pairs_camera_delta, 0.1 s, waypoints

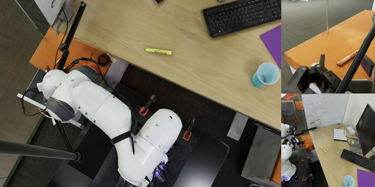R -449 -145 1660, -22 -86 46, 98 -21 8, 70. Camera 2156, 0 -22 -98

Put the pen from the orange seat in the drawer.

position x=+9 y=-4 z=-8 rotation rx=+2.0 ry=+0.8 rz=+2.2 grip=+1
